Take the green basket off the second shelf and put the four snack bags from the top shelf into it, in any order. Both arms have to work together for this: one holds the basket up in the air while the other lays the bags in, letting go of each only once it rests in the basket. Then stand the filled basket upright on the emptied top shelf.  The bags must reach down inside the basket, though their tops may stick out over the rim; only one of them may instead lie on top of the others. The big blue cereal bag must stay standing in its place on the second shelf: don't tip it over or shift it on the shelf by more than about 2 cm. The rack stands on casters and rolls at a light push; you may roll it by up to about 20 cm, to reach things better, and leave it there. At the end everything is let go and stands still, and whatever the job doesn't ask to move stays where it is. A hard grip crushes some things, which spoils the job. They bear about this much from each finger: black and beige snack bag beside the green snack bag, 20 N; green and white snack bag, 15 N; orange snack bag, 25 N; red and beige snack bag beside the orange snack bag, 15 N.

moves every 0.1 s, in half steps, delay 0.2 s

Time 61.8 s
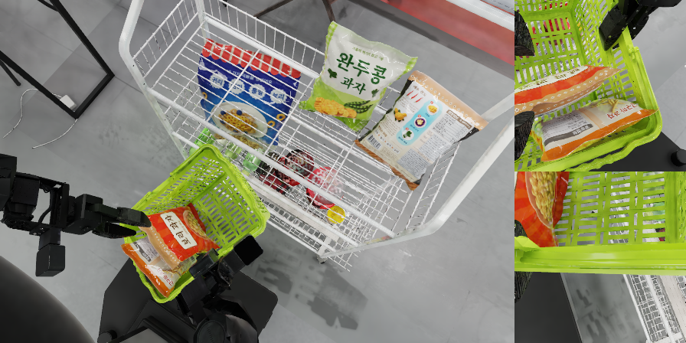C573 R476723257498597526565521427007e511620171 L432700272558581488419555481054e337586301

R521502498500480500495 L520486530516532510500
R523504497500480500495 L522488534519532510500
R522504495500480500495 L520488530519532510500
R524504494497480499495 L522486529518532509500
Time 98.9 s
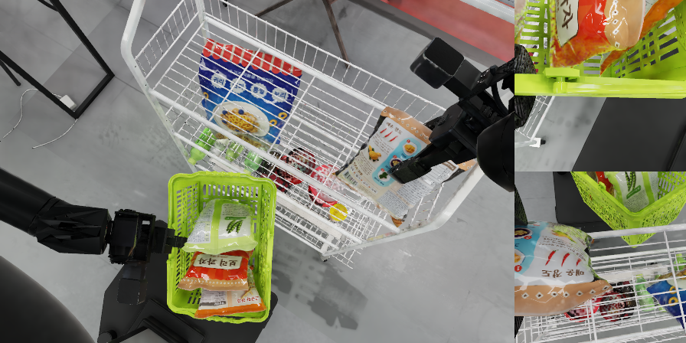C573 R562646297473596500559517579065e562562216 L450723265523597503404522515007e365618289

R489494497507496496500
R470490491513492495500
R458490488521488493500
R439490478523484492500
R428494475525484491500
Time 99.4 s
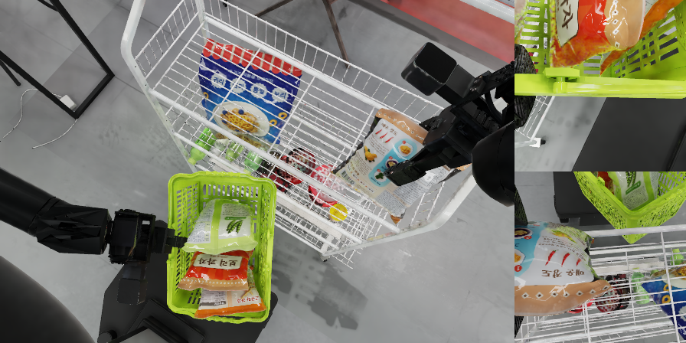C573 R557644296478597510555504583065e563562208 L450723265523597503404522515007e365618289

R441496479517486493500
R443498478515488494500
R438498481520488492500
R431500475520486494500
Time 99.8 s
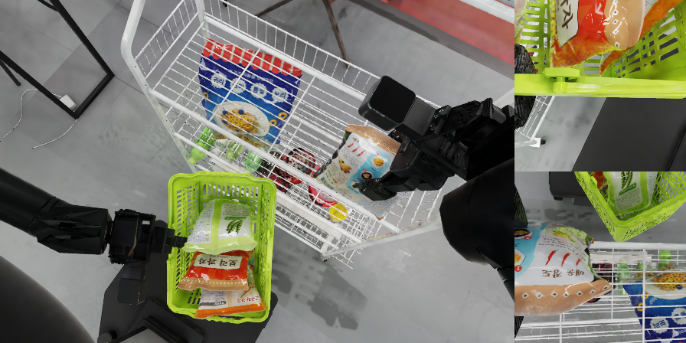C573 R545643293482596523547488587065e564561196 L450723265523597503404522515007e365618289

R428502475520486494500
R428502475520486492500
R427502473519486492500
R427504473517488493500
